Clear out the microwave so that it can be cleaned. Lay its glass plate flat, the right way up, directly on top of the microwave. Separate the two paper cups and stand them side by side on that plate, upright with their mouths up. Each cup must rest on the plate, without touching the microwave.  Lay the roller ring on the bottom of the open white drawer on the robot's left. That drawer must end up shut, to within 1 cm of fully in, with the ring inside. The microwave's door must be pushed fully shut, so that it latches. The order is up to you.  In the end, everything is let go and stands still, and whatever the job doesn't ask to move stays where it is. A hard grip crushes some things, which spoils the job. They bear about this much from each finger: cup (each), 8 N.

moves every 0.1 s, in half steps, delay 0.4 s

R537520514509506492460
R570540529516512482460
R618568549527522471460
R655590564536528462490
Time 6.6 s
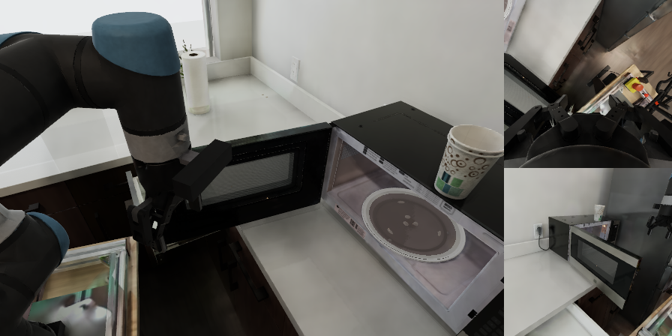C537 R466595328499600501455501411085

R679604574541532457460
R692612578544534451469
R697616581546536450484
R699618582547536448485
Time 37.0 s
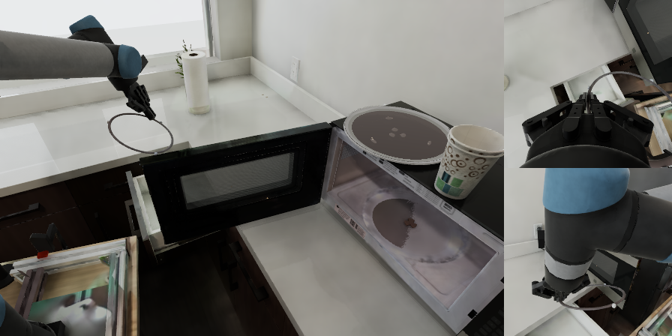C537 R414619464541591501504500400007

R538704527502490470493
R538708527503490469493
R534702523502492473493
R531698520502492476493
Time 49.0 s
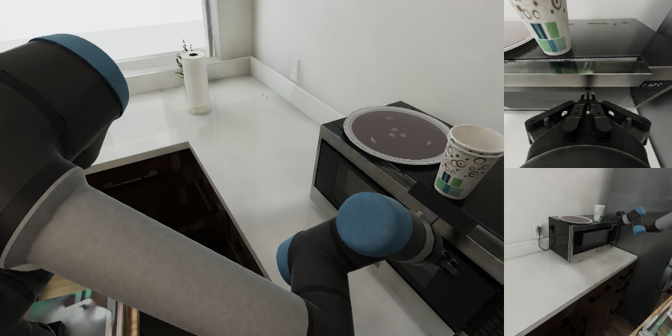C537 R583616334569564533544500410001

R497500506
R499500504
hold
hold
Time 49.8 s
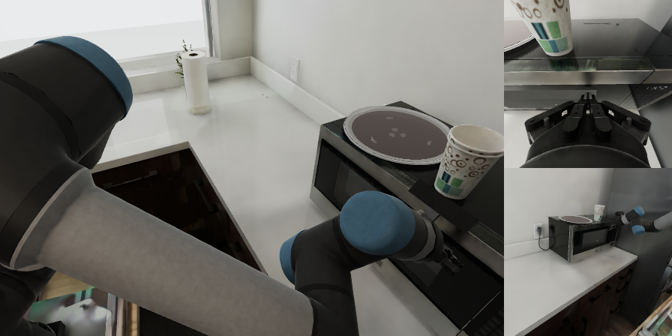C537 R583617335569564534545500410001

R455460488
R435424494499500499519
R422394498499498496519
R429362519496498490519
R439338538493498484519
R449322553492498480512
R456312566490498479500
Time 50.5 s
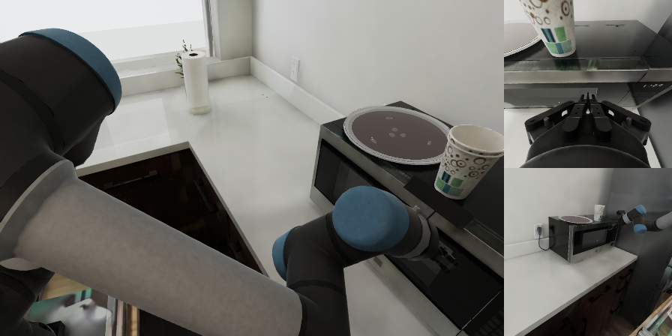C537 R578611335569564534544500410001

R461308572490498479500
R468306576489498477500
R489324583492498480500
R513342591492500483500
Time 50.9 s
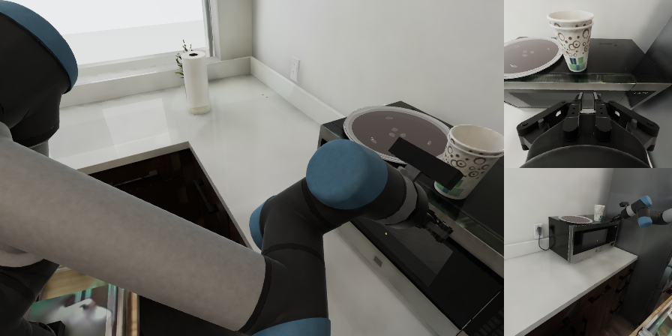C537 R571593339572561533545495411020

R539380591494500489500
R560412590497500491500
R553446568
R539470546
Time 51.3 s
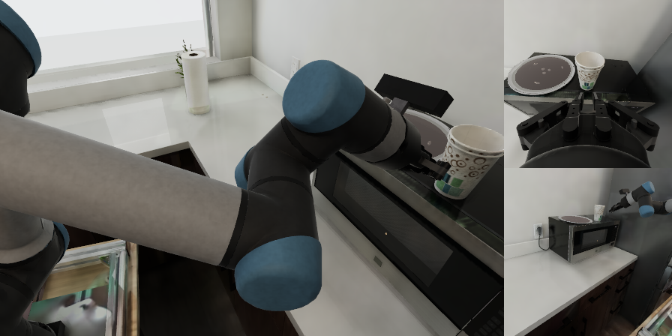C537 R569572349576556531545488412020

R524484527
R513494513
R506498506
R503500503
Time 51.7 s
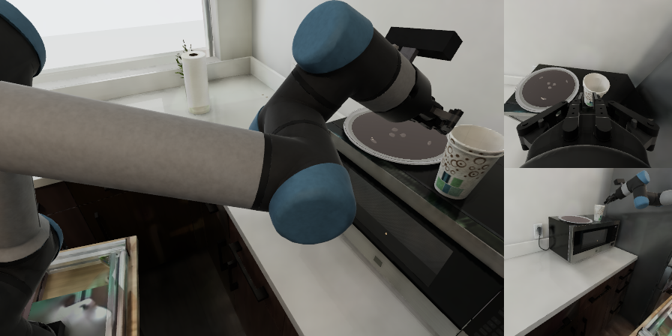C537 R575562359578554531545485412020

hold
hold
hold
hold
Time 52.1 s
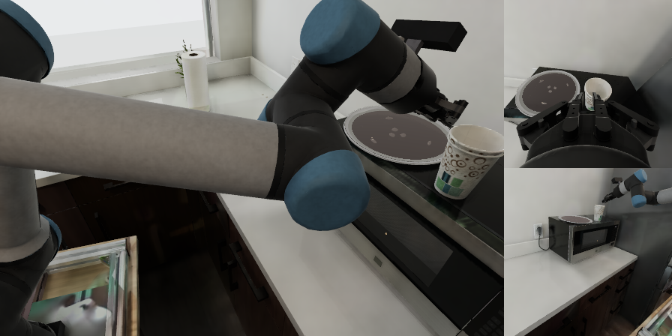C537 R576561360578554531545485412020

R524504510
R548508523
R573514537
R590518546
R586526545
R575534539
R552538527
R531540517
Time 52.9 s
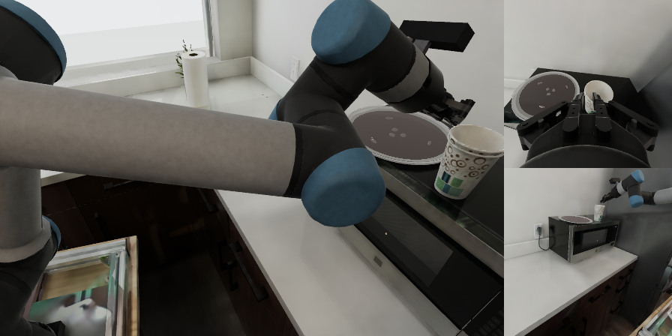C537 R582562363578554531545485412020

R515530510
R508520506
R503510503
R501506501
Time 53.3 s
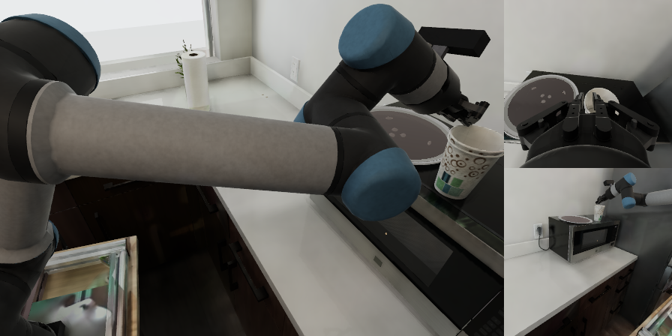C537 R591566368578554531545485412020

R500506500500500500484
R500506500500500500484
R500506500500500500484
R500506500
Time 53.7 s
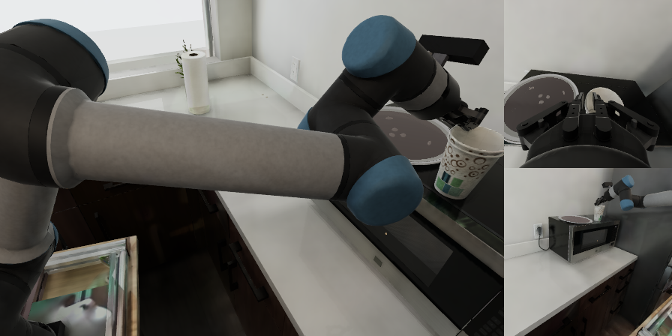C537 R592568368579554531545485412020

R500504500500500500492
hold
R501500496
R504498490
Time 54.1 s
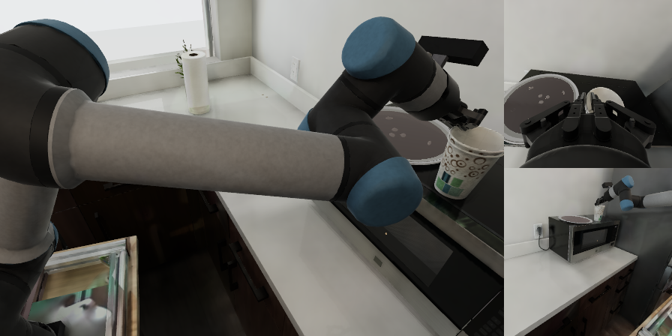C537 R592568368579554531545485412004

R504484490
R504468490
R504454493
R503440494
R501446496
R500456497
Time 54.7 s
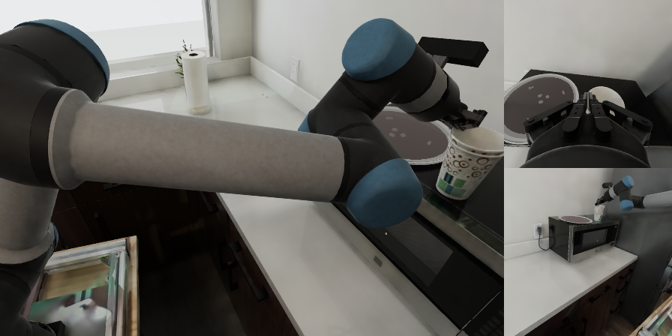C537 R592568368579554531545485412005

R499464496
R499470496
R497474497
R497474497
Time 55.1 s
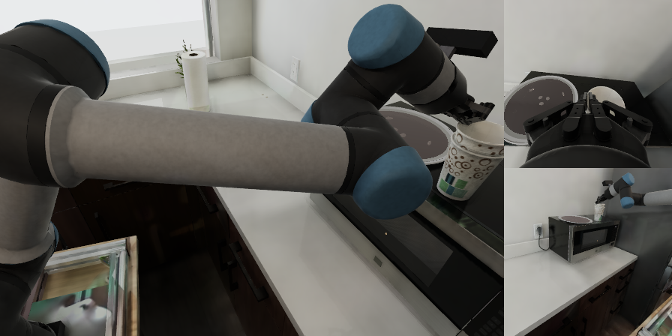C537 R593564368578555531545485412005

R497476497
R497482497
R497488497
R499496499
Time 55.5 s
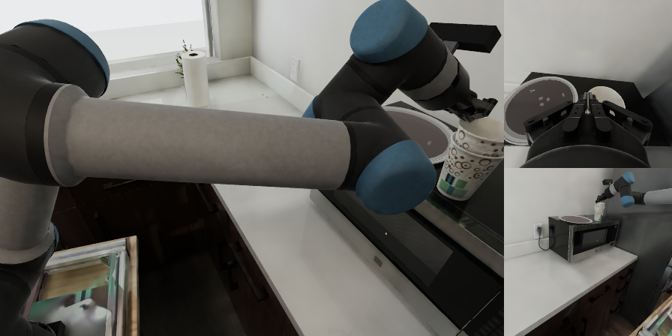C537 R593563368578555531545485412005

hold
R500504500
R501506501
R501506501
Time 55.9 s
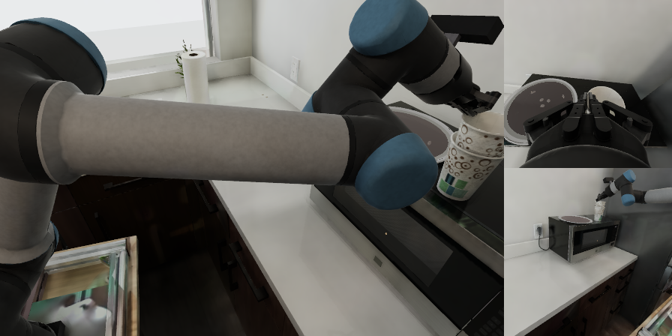C537 R592560367579554531545485412005

R501506501
R501506501
R501506501
R501506501
R500506500
R500470500
R500432500
R500390500
R500356500
R491350528
R483354554
R468394599
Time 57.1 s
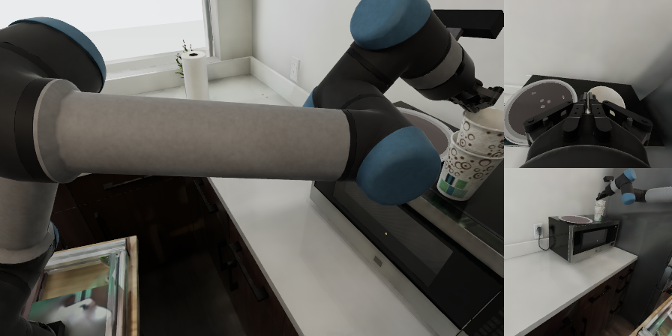C537 R592556367578554531545485412005

R458436637
R450480664
R447514678
R446548679
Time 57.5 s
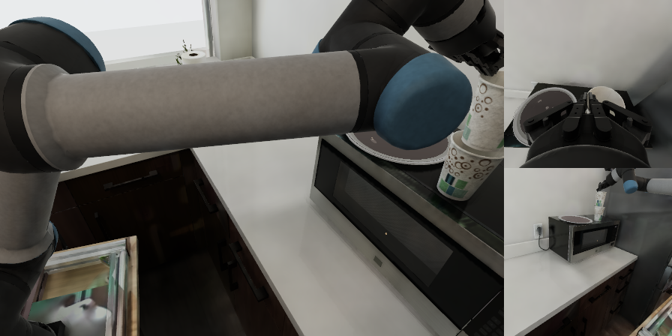C537 R591539371579554531545485412005

R447572675
R449592671
R450606666
R450616664
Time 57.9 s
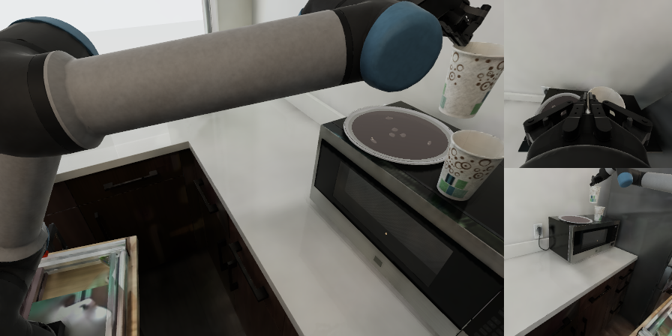C537 R586537390579554531545485412005

R452620662
R459616638
R465612616
R475596580
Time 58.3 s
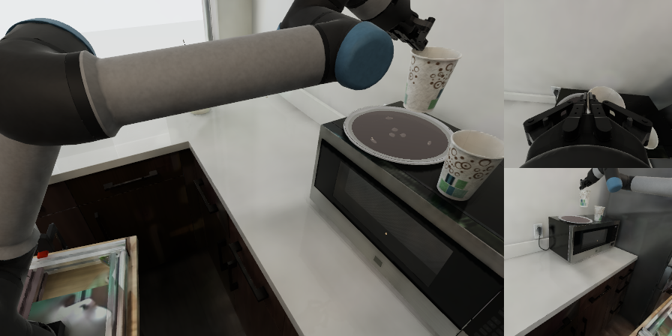C537 R580547411579553531545485412005

R484580552
R491556531
R494538517
R497524508499500501515
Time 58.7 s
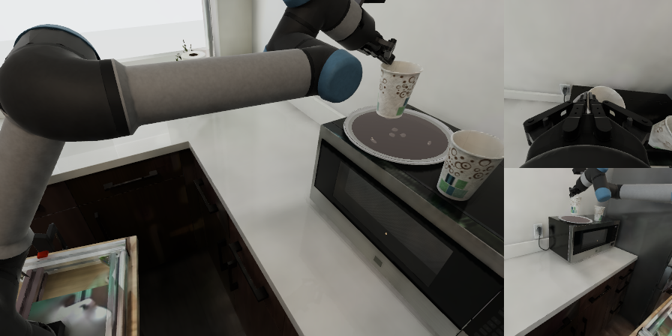C537 R575560427579553531545485412005

R499518504499500501515
R500512503499500501515
R500510503499500501515
R500508503499500501508
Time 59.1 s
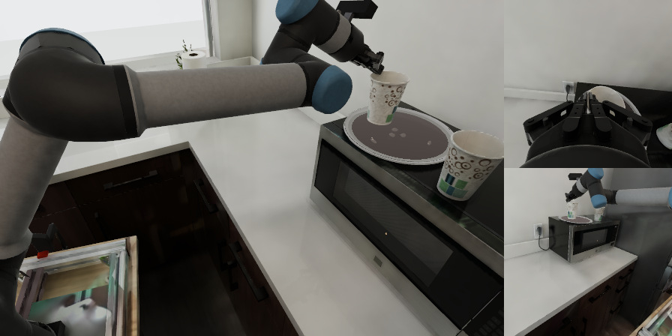C537 R574566430579553531545485412005

R500508503
R499506501
hold
hold
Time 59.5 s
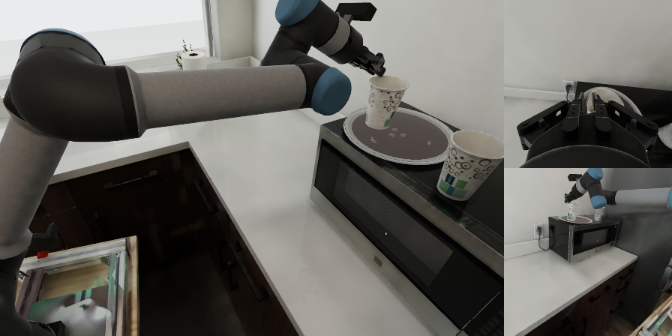C537 R574567430579554530545485412019

hold
R494472497
R487446493
R462440459
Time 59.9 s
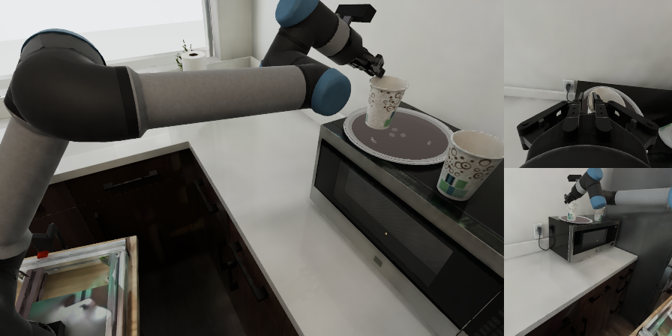C537 R574568430578554530545484412019

R437438427
R415454390
R398470365
R411492338507500496540
R427510320511500492540
R464530306519500487540
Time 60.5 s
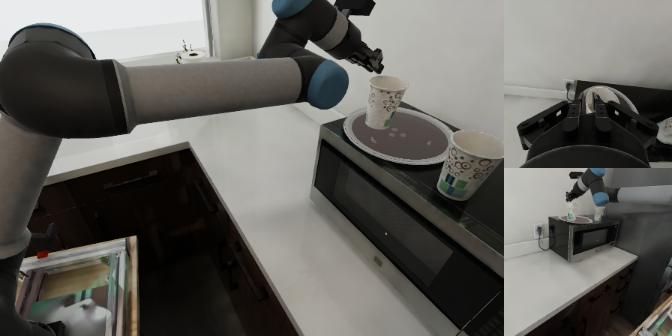C537 R569563426578555530545484412019

R495544298524498485540
R520554295528498483540
R534560292530498482540
R547562297531498480527
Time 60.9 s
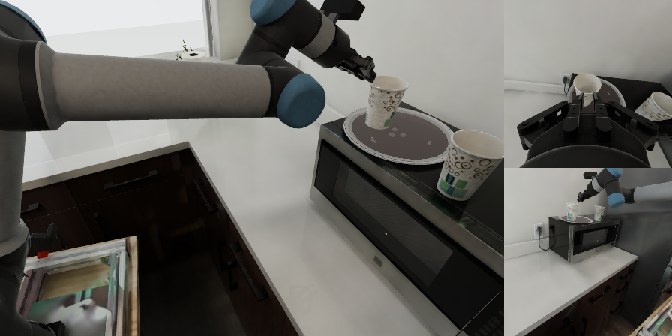C537 R560564406579553531545486412027

R554564298530498479525
R570566314527498479522
R584572328521498479510
R590570352517500480500
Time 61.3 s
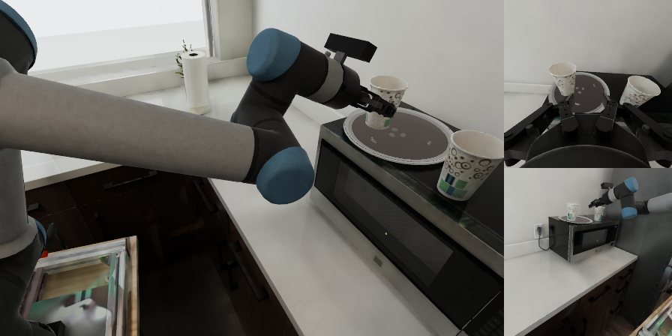C537 R563572382581544538545494411063

R595566374513500482500
R572548410509500486500
R549530441506500492500
R527514465503500494500
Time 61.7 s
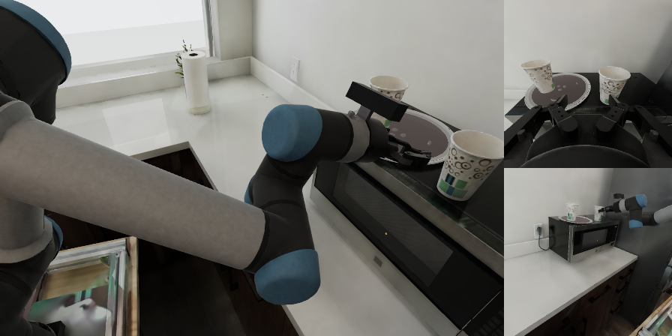C537 R572580361584533543545499411085

R514504480
R507498490
R504496493
R501494496
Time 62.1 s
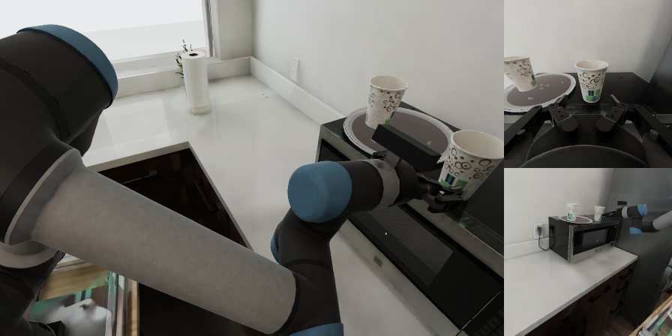C537 R580587351586527544546500411085

R500496497
hold
hold
hold
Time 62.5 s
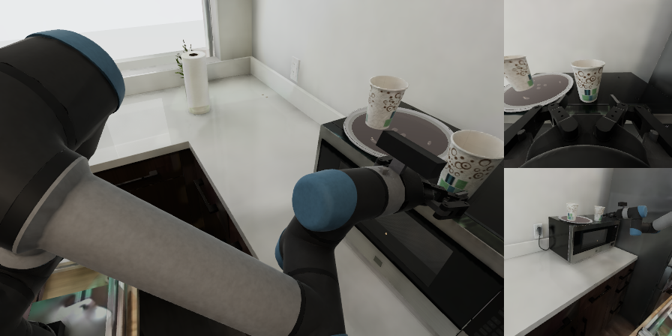C537 R581587350586526544545500411085

hold
R524504516
R549508530
R575510542
R589512550
R594512553
R596512552
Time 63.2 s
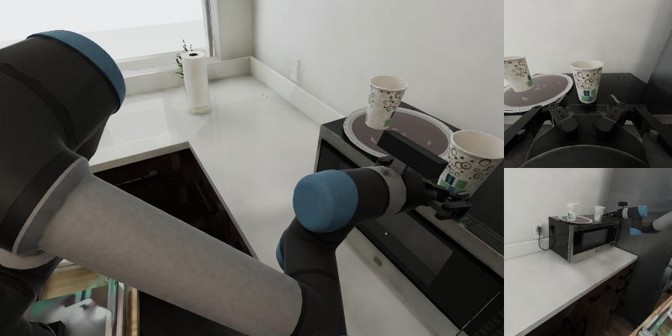C537 R582586350586526544545500411085

R572510542
R549508530
R530506519500500500490
R515506513500500500490
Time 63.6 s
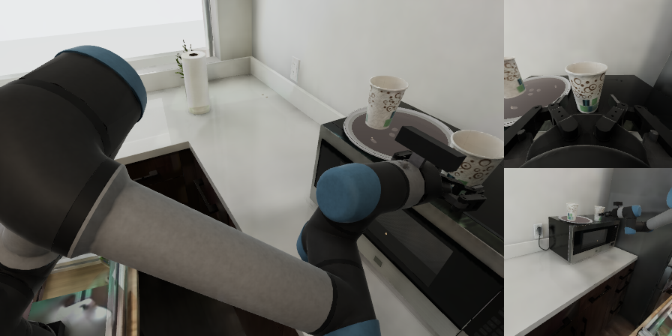C537 R593587355586526544545500411085

R508494509500500500490
R506480506
R501464504501500501495
R500450503
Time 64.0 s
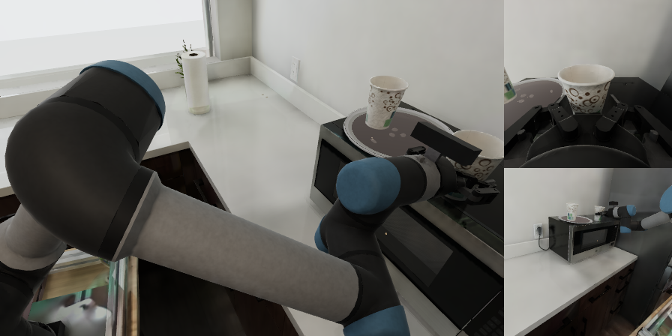C537 R598588358586526544545500411085

R499432501
R497420503
R497432503
R496448501
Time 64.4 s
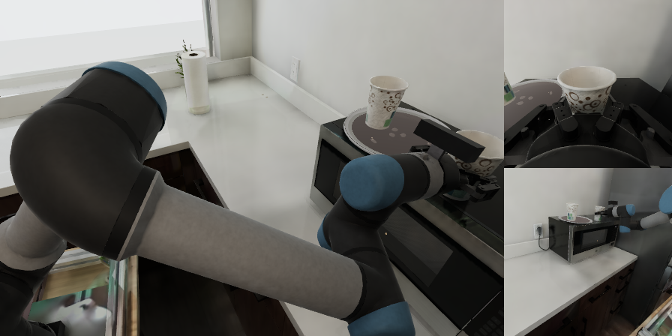C537 R599586359586526544545500411075

R496464501
R496474501
R496480501
R496484501
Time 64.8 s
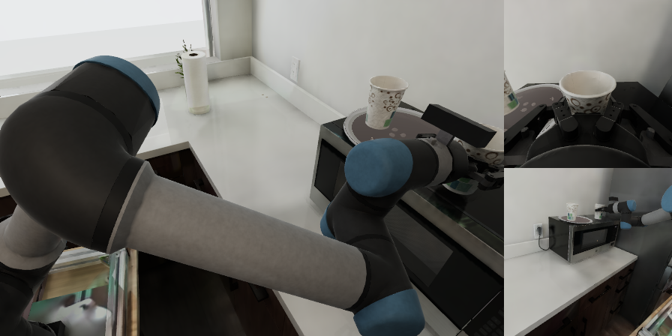C537 R599579359586527544545501411075

R496486501
R496490501
R499494501
hold
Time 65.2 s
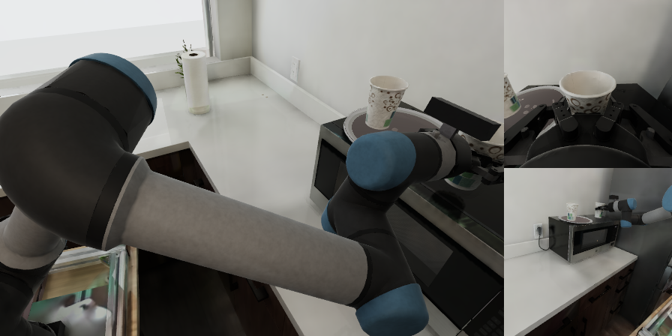C537 R599577359586526544545501411075

hold
R500504500
R500504500
R500504500
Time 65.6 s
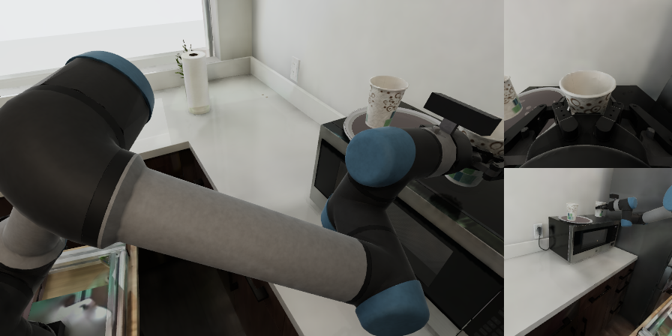C537 R599575359586526544545501411075

R500504500
R500504500
R500504500
R500504500
R500504500
R497498531
R492490561
R489490597
R488490624
R486494643
R484502653
R483508654
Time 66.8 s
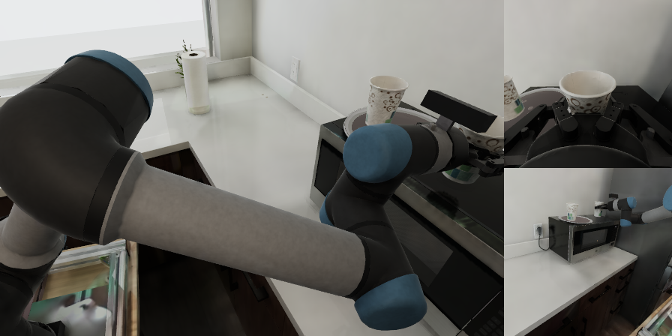C537 R598575364586526544545501411075

R483514654
R488532619
R492548583
R497554548
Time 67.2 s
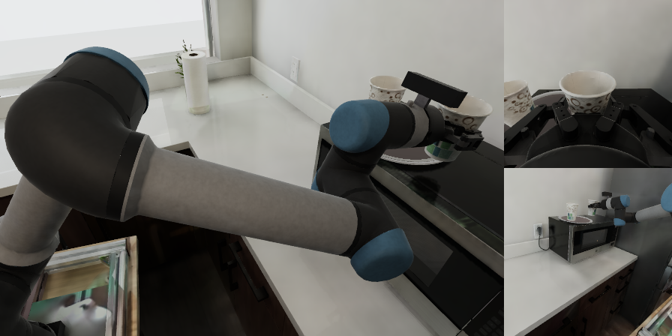C537 R596574381586526544545500411075

R500554525
R501542513
R503532506
R503524503499500501510
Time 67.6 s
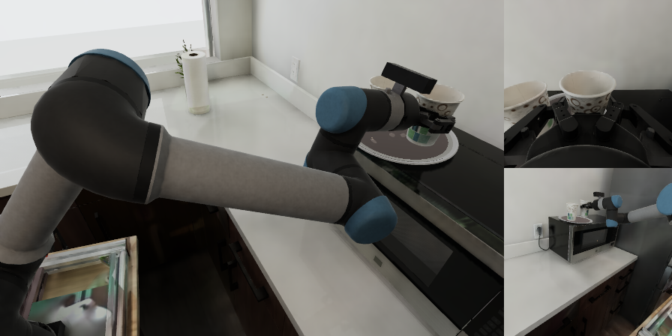C537 R594577394586526544545501411075

R503518500499500501510
R503514500499500501510
R501508499499500501510
R500504500500500500506
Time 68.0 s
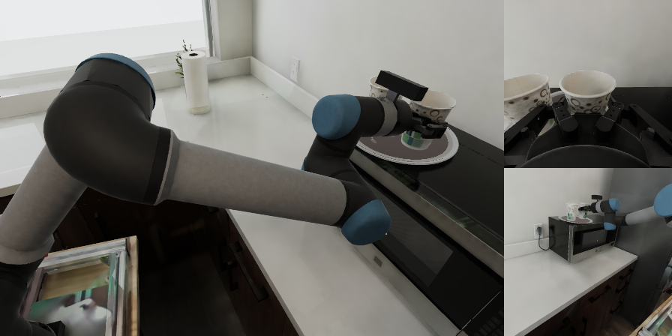C537 R594581396586525544545500411075

hold
hold
hold
hold
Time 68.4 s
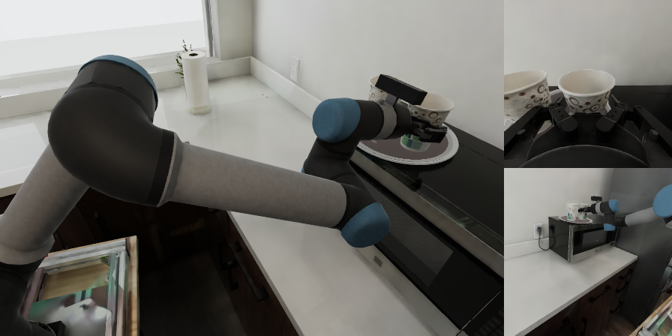C537 R595583396586526544545500411084

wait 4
R473498487
R448498473
R417492455
R396486442
R379470428
R368456417
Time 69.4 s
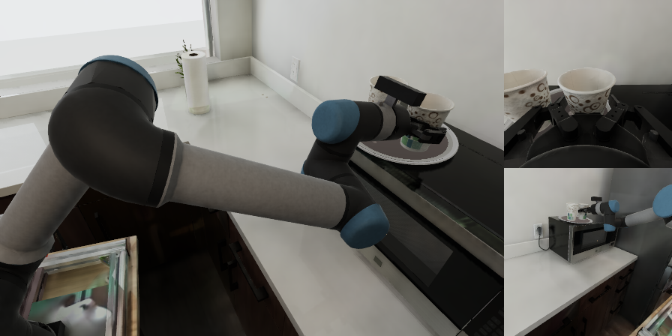C537 R593584395586526544545501411085

R368446414
R371440414
R403452435
R434464456
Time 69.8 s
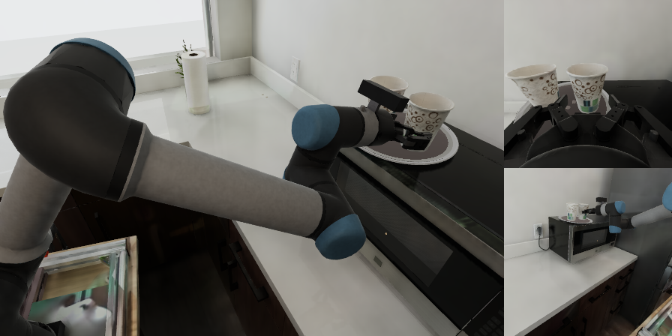C537 R581583389586526544545501411085

R462476473
R482484484
R492486491
R497490494
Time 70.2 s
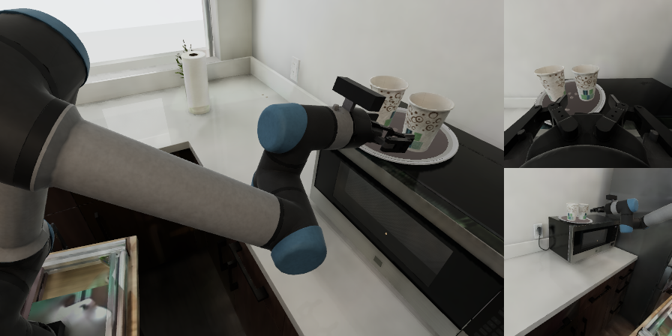C537 R567577380586526544545501411085

R500492497
hold
hold
R503502503
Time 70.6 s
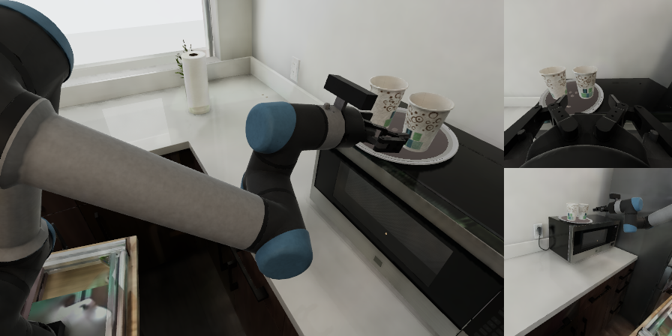C537 R564576378586526544545501411085

R503502503
R503502503
R503504503
R503504503
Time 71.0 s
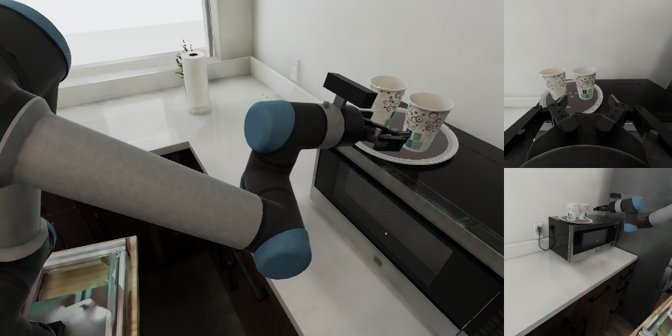C537 R564575377586526544545500411085

R501506501
R501506501
R500504500
hold
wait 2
